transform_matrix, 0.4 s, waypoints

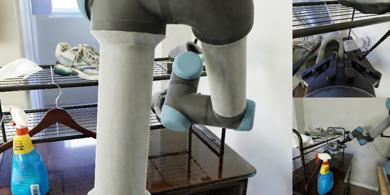R 593 -166 219, 73 -18 -66, -23 -97 0, 20. Camera -365 162 588, 92 -21 -32, -22 -98 0
matrix: 0.641 -0.229 0.733 0.593 -0.147 -0.973 -0.176 -0.166 0.753 0.005 -0.658 0.219; gripper: 0.020

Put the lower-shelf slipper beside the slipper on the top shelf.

matrix: 0.673 -0.017 0.739 0.446 -0.043 -0.999 0.017 -0.135 0.738 -0.044 -0.673 0.256; gripper: 0.000
